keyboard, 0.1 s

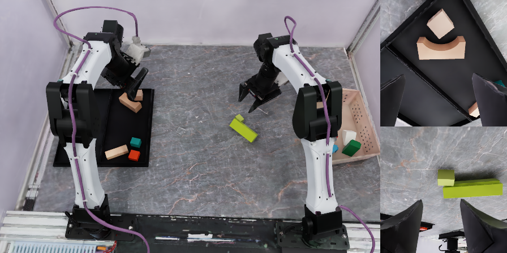R 182 883 589, -14 99 -6, 58 4 -81, 48. L -232 850 636, 19 95 23, 79 0 -62, 83. Camera 955, -1 87 50, 100 1 0

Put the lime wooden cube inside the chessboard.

-
